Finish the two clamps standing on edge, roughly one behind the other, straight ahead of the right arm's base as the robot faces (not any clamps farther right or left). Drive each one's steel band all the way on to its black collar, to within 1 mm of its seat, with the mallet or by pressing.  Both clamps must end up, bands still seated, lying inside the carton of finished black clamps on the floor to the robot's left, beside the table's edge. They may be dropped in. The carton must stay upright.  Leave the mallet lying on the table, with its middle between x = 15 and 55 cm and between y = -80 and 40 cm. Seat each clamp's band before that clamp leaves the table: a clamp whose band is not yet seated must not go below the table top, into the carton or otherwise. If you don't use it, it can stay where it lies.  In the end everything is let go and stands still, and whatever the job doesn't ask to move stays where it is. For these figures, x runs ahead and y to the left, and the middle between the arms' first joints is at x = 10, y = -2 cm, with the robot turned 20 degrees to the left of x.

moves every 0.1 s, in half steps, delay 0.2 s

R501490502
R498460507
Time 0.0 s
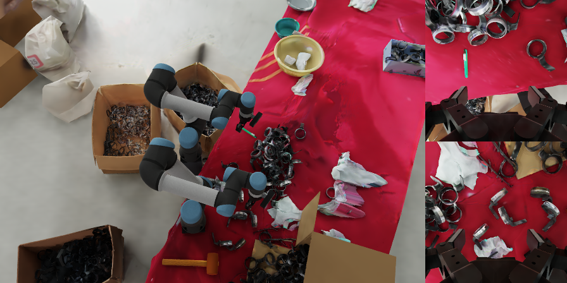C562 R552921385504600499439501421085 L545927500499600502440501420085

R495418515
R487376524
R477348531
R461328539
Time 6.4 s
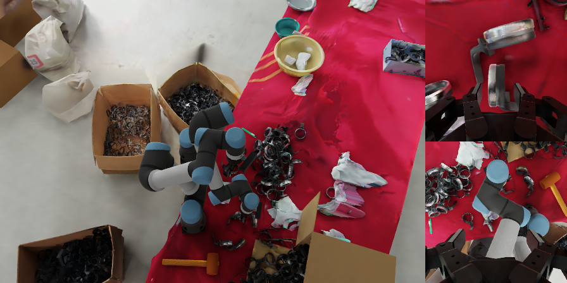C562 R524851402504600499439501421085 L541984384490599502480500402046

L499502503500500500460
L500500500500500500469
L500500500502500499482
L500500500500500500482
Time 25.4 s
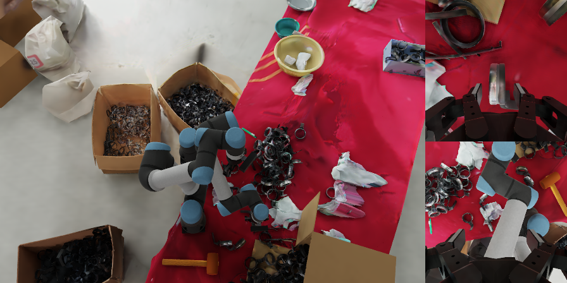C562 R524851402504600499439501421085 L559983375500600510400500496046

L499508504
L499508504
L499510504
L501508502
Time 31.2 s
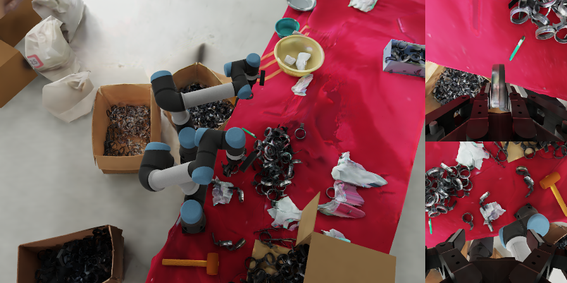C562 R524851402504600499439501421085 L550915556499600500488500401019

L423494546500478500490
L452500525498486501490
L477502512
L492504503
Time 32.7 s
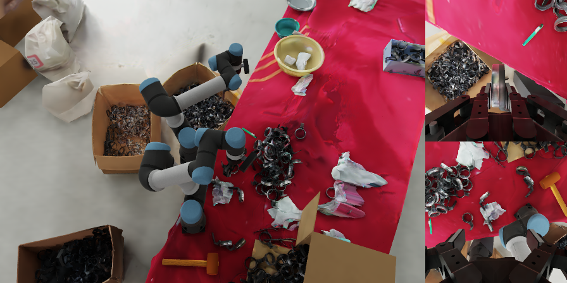C562 R524851402504600499439501421085 L532913569500600500506500400019

L548592614
L547620640
L535648661
L516680679
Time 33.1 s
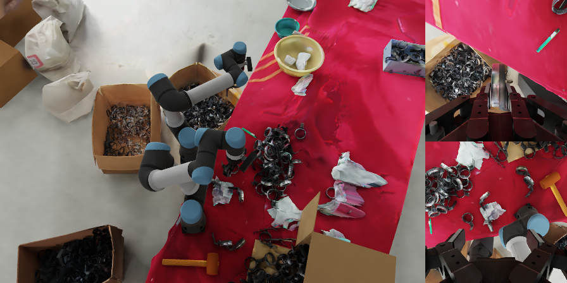C562 R524851402504600499439501421085 L539926584500600499506499400019

L491706687
L463732686
L431752679
L446668612
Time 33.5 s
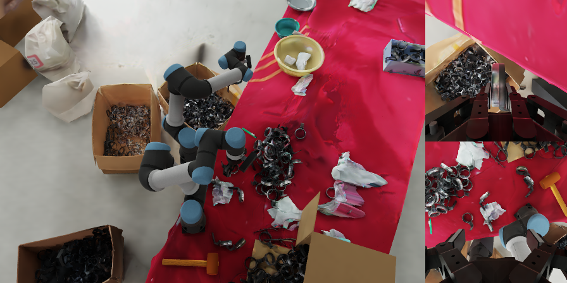C562 R524851402504600499439501421085 L540959615500600499506499400019

L427676600
L401700594
L410680582
L397680562
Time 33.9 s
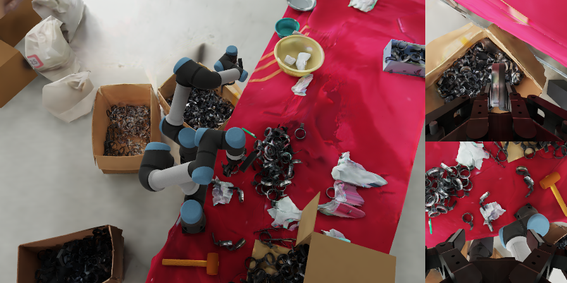C562 R524851402504600499439501421085 L528995638500600499506499400018

L379692549
L391672540
L391662521
L384664507
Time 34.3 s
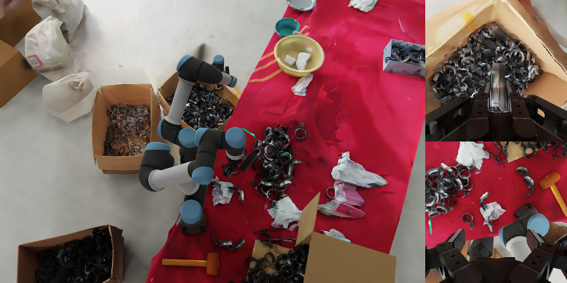C562 R524851402504600499439501421085 L507999649500600499506499400018

L344714495
L361682479
L386648470
L416608472
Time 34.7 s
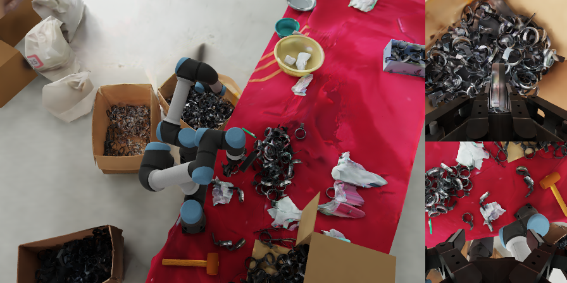C562 R524851402504600499439501421085 L485999650500600499506499400019

L449566482
L478530493
L494508500
hold
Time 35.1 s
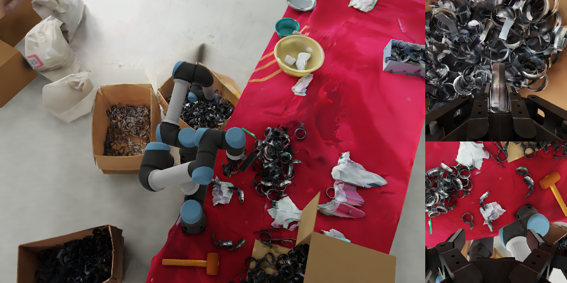C562 R524851402504600499439501421085 L471999645500600499506499400019

hold
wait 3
L502496499500500500537
L502488499500500500537
L500490500500500500537
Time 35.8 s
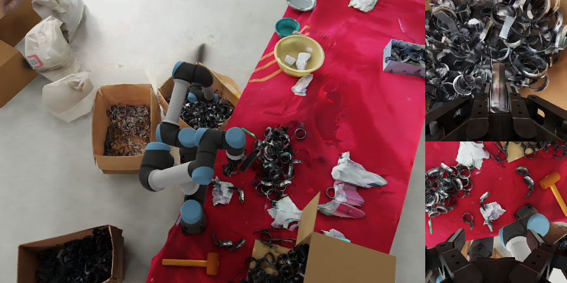C562 R524851402504600499439501421085 L471999645500600499506499400019

L501492502502500499528
L501496502502500499516
L502496499
hold
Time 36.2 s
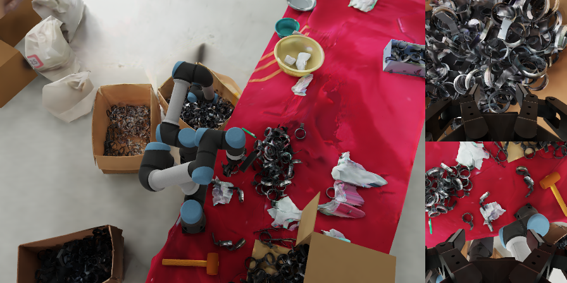C562 R524851402504600499439501421085 L471999645500600500506500400053

hold
hold
hold
hold
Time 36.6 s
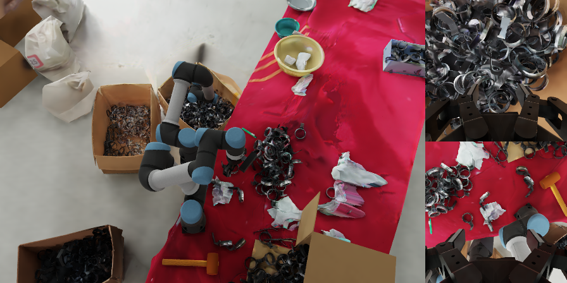C562 R524851402504600499439501421085 L471999645500600500506500400055

hold
L503476503
L510418505
L517344500
L519290489
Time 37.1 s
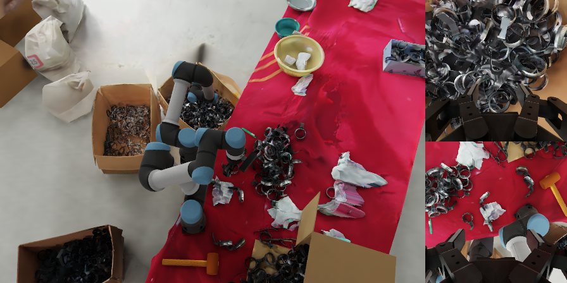C562 R524851402504600499439501421085 L471999645500600500506500400055

L515280471
L510308463
L505370466
L502440482
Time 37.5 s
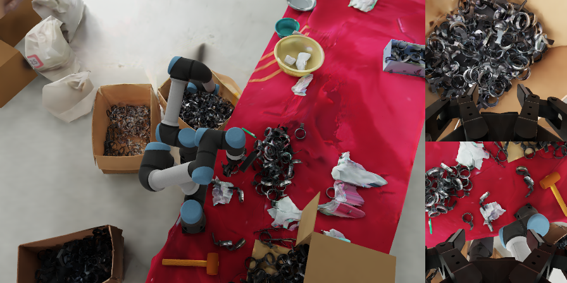C562 R524851402504600499439501421085 L474999642500600500506500400055

L501486496
hold
hold
hold
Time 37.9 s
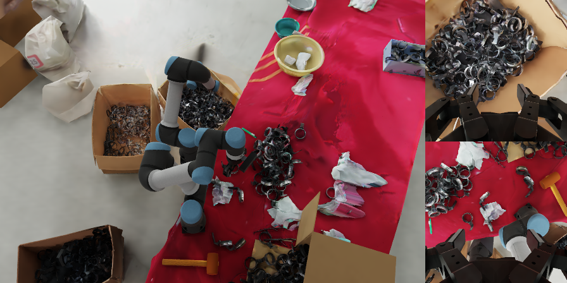C562 R524851402504600499439501421085 L474999639500600500506500400055

hold
hold
hold
hold
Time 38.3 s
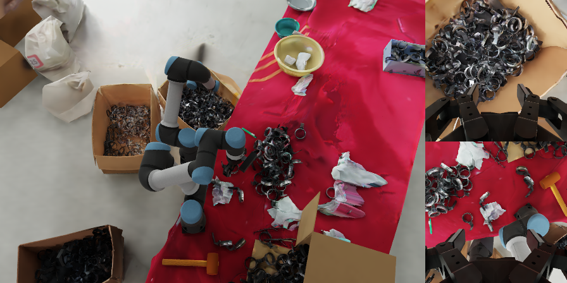C562 R524851402504600499439501421085 L474999639500600500506500400055

hold
hold
hold
hold
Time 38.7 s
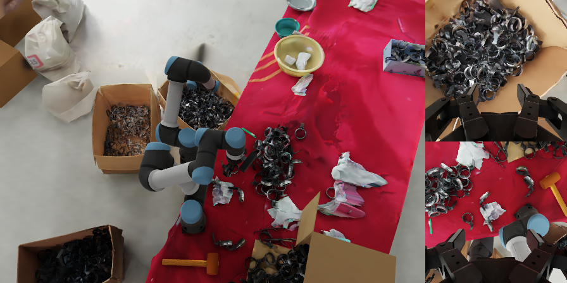C562 R524851402504600499439501421085 L474999639500600500506500400055

hold
hold
hold
hold
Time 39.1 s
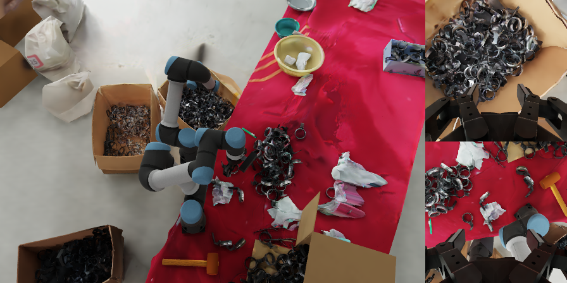C562 R524851402504600499439501421085 L474999639500600500506500400055

done
